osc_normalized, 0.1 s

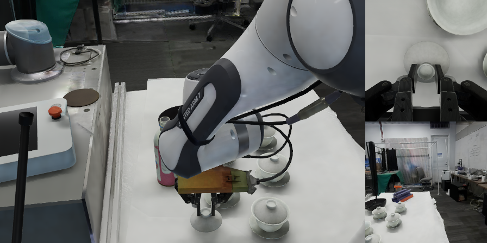R 393 208 66, 0 0 -100, 5 -100 0, 25. Camera -253 203 732, 83 6 -55, 5 -100 -4

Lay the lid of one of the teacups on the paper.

[0.000, 0.001, -0.019, 0.000, 0.000, 0.000, 0.99]
